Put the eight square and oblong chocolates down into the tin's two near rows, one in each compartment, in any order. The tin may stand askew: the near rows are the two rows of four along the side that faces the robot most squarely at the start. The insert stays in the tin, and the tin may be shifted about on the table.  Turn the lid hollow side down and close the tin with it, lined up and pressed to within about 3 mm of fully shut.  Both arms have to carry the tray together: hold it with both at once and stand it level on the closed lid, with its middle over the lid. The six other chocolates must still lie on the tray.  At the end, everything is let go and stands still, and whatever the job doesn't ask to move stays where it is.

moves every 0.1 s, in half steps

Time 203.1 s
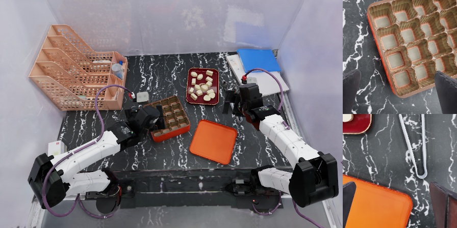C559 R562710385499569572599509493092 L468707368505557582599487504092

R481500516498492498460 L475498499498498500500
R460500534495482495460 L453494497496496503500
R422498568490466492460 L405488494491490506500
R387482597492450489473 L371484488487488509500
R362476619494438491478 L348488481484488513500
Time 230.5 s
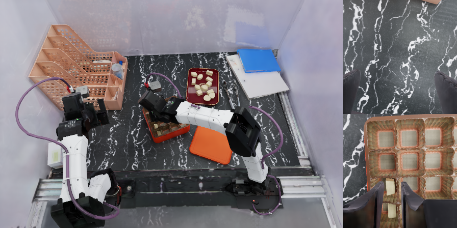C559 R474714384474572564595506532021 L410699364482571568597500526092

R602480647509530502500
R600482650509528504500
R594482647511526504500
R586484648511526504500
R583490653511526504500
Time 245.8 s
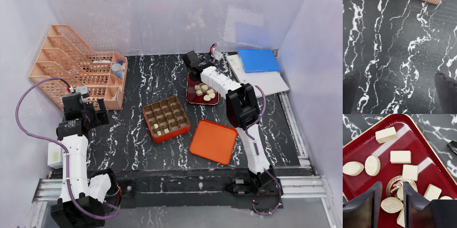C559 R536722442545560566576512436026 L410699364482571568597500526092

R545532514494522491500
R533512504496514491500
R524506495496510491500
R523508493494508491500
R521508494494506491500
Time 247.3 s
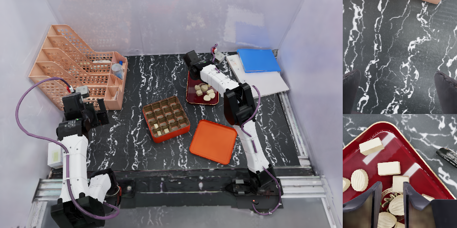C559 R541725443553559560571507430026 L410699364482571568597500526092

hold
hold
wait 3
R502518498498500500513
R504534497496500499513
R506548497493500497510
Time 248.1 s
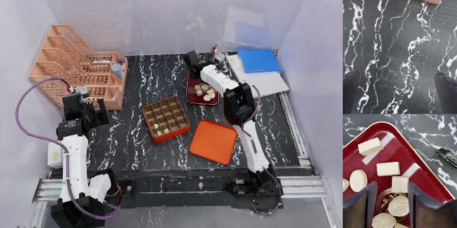C559 R541726443553560560571507430038 L410699364482571568597500526092

R507562495489500496500
R505564493489500496500
R505558493491498496500
R501536494493498497500
R499518496
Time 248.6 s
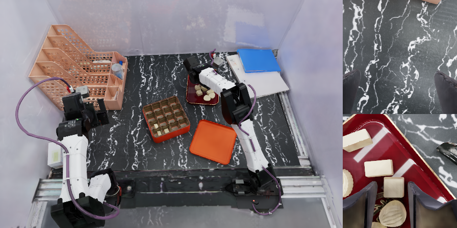C559 R542734442555561556571501429038 L410699364482571568597500526092

R499512496
R500510498
R500510498
R500510498
R500510498
R500510498
R499510496
R499508496
R499504496
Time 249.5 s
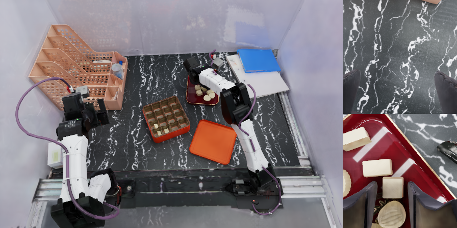C559 R542735442555561556571501429038 L410699364482571568597500526092

hold
hold
hold
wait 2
R498500500500500502494
R498500500500500502494
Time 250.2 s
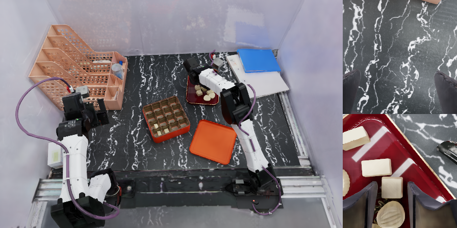C559 R542736442555561556571500430035 L410699364482571568597500526092

R498500500500500502488
R498498500500500502488
R498498500500500502488
R498498500500500502488
R498498500502500502494
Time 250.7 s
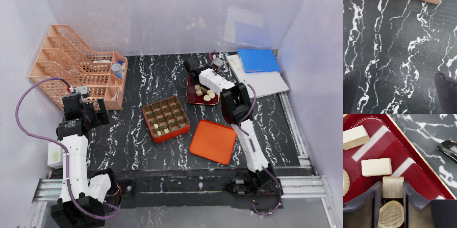C559 R542736442555562556571500430026 L410699364482571568597500526092

R498498500500500502494
R498498500500500502494
R498498500500500502504
R498474500
R500450500
R489418488500494502500
R481388475500486502500
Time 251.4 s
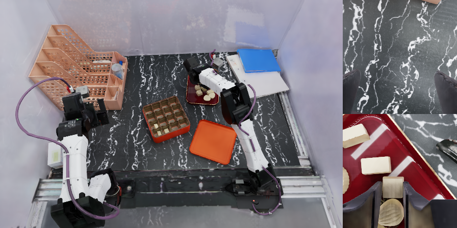C559 R542735441554563555572499430026 L410699364482571568597500526092

R455378446502466502500
R433380417504448501500
R403402387502430502500
R374420388505418505500
R365436394506414509500
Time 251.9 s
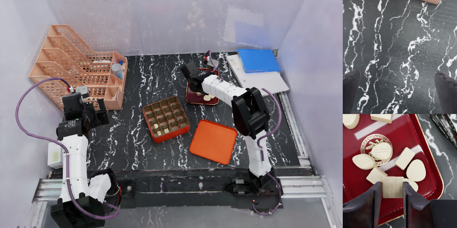C559 R531721420534566567590497457026 L410699364482571568597500526092

R368446395506414509500
R370448399506418509500
R367448402508422509500
R364452406508428509500
R364460410506436509500
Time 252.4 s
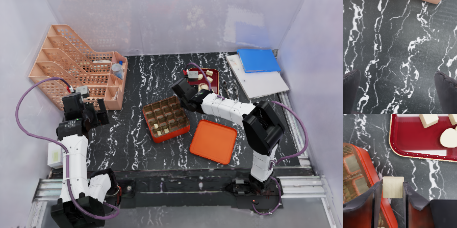C559 R508717398497568573600500504026 L410699364482571568597500526092

R366468416506444509500
R369474422503452507500
R376482428503458507500
R379488434503464507500
R400498458505474507500
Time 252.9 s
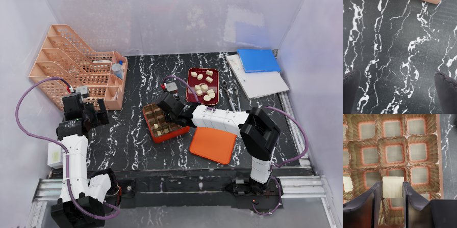C559 R487717382476569568595502532026 L410699364482571568597500526092

R420506477506484509500
R448498494506492509500
R463486507508496509500
R471480508508498509500
R473480507505498507500
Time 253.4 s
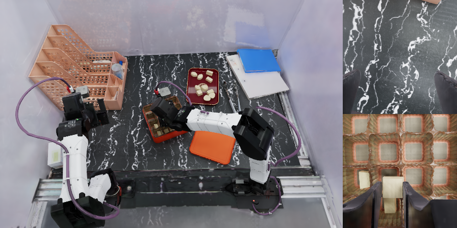C559 R482720379472569567593502536026 L410699364482571568597500526092

R474482505505498507500
R474482505505498507500
R476482505505498505500
R480484504505498505500
R487486505
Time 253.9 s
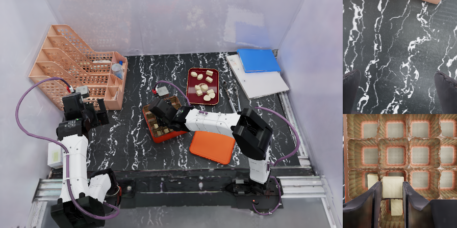C559 R479718379470567568593504537026 L410699364482571568597500526092

R497494505
R503498504
R503500504
R505500503
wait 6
R502514502497502496500
R504526499497500494500
R504538499494500491500
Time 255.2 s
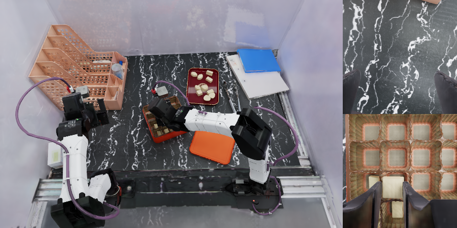C559 R479719380470567568593503537026 L410699364482571568597500526092

R506546497494500489500
R504534499495500493500
R504520497
R502506500
hold
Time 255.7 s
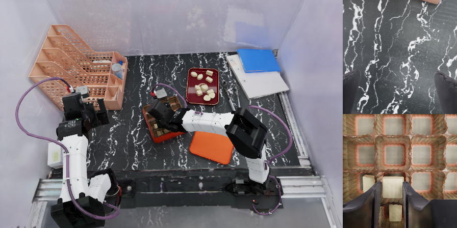C559 R479724380473569567593501537026 L410699364482571568597500526092

hold
R502502498500500498514
R502502498500500500505
hold
R502502500500500498495
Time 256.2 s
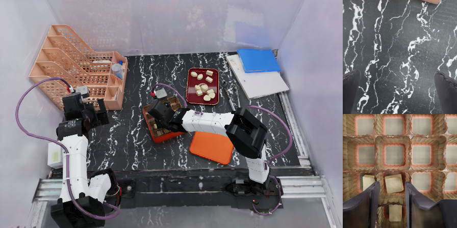C559 R479724380473569567593501537031 L410699364482571568597500526092

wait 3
R502482500501500504500
R500464500503500507500
R503438506507500513500
R506412509510498518500
R530410539511492516500
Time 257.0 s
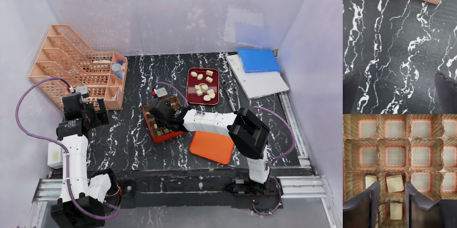C559 R479719380470567568593503538031 L410699364482571568597500526092

R553422565511486512500
R587456599507478505500
R604488614504470497500
R606504616501462494500
R597498613501456496500
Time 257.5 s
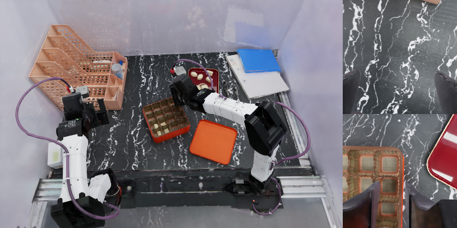C559 R500712404467564569591502541031 L410699364482571568597500526092

R588494609504452497500
R581494611504448497500
R574496618506448497500
R576502618506446497500
R578524609501448496500
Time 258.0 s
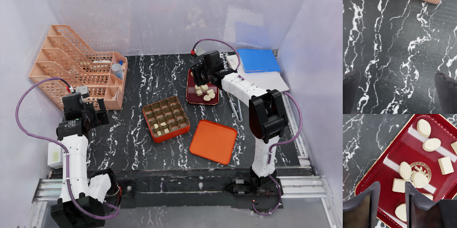C559 R523711431459563566583496556031 L410699364482571568597500526092

R579546601499448496500
R567566585497452496500
R554578567495454497500
R530566541494460499500
R513548524496466503500
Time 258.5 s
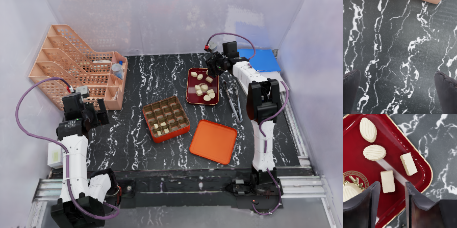C559 R541724451452566558572491569031 L410699364482571568597500526092

R494522503497474507500
R482502491498480509500
R479494486498484509500
R477492488498486509500
R479496486496488509500
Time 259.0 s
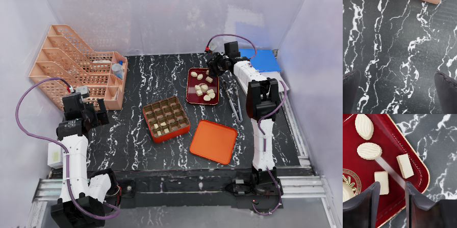C559 R541726452449566555567491573031 L410699364482571568597500526092

R479496488496490509500
R484498489495492507500
R488500490497494505500
R493500495
R497504496
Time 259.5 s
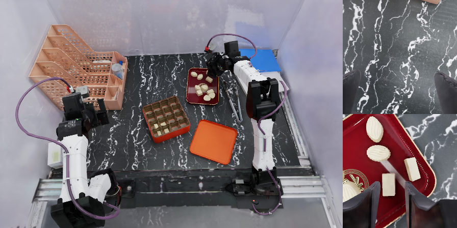C559 R539725451445565552565494576031 L410699364482571568597500526092

hold
hold
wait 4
R500518500496500499500
R500534498494500499500
R499548496491500498500
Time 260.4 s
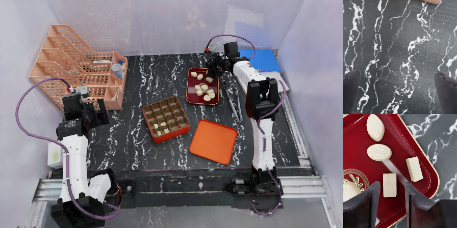C559 R539728450445566550565496576031 L410699364482571568597500526092

R499554494489498498500
R501546494491498498500
R499538494491500498500
R499518496
hold
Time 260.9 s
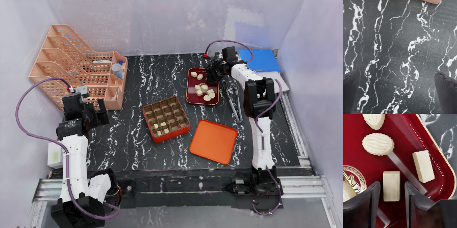C559 R539737449445570546564500577031 L410699364482571568597500526092

R498496500
R498496500
R498496500
R498496500
hold
hold
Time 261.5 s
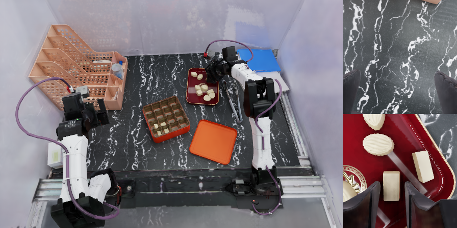C559 R539736449445570546564500577031 L410699364482571568597500526092

hold
R498500500500500500494
R498500500500500500494
R498500500500500500488
R498500500500500500488
R498502500500500500488
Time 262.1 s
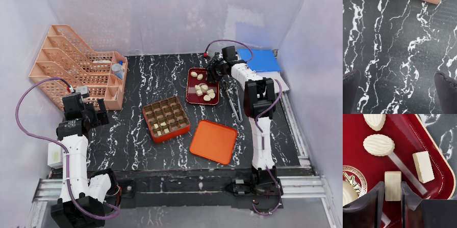C559 R539736449445570546564500577020 L410699364482571568597500526092

R500502500500500500489
R500502502500500500494
R500502502500500500494
R502500502500500500494
R502500500500500500504
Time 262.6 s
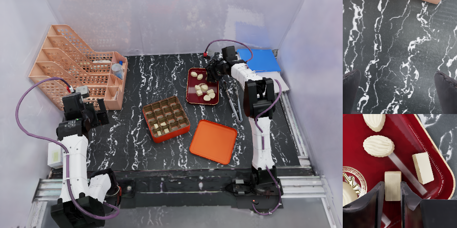C559 R539736449445570546564500577020 L410699364482571568597500526092

R502478498
R502454498
R495422483500502500500
R488394472502506502500
R470396430503512504500
R453396397505518505500
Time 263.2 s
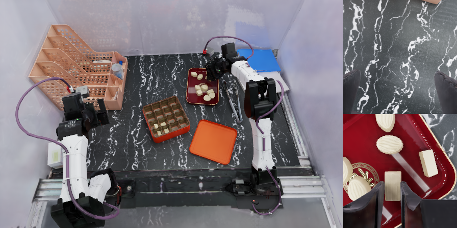C559 R537729443446572545565502576020 L410699364482571568597500526092

R441414365505526505500
R431426367512530508500
R432440373514536508500
R437448378514540509500
R442448381514542509500
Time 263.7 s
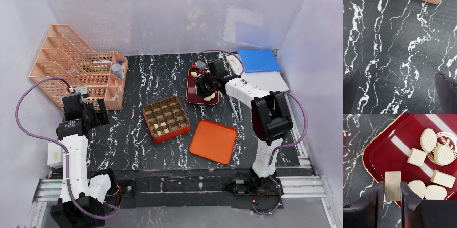C559 R522721412452573549573503568020 L410699364482571568597500526092

R442448381514544511500
R441452385514546511500
R439458388512546512500
R433468399512548512500
R431478409511548512500
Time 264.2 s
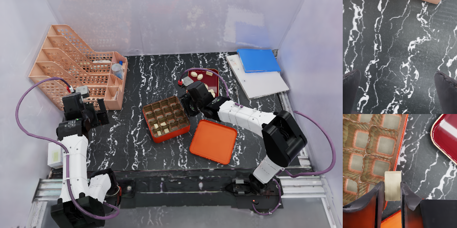C559 R505715385458569558582503557020 L410699364482571568597500526092

R434492425508548511500
R441506436506546509500
R466520462505540505500
R480530483505534503500
R501516504505528503500
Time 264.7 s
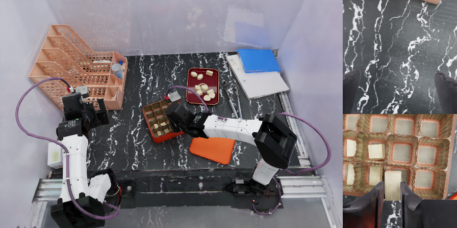C559 R492719372465569564589504545020 L410699364482571568597500526092

R507500515507522505500
R507488517507516505500
R507486515507512505500
R505488513507510505500
R504488511507510505500
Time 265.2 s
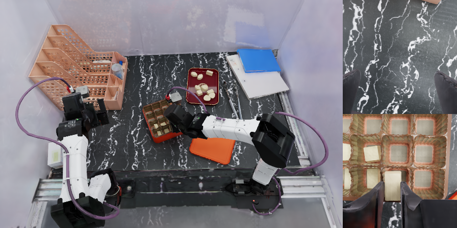C559 R493720372468568566592504540020 L410699364482571568597500526092

R504488511507508503500
R502490508505504503500
R499490504
R498492502
R498494502
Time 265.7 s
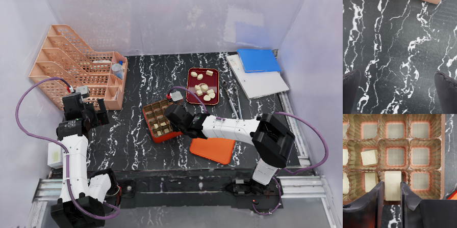C559 R493719374470567568593504537020 L410699364482571568597500526092

R500496500
hold
hold
hold
hold
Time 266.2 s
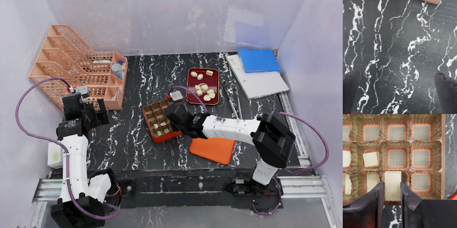C559 R493718374469566569593505537020 L410699364482571568597500526092

R504502497
R504504497
R504506497
R504506497
R504506497
R502506498
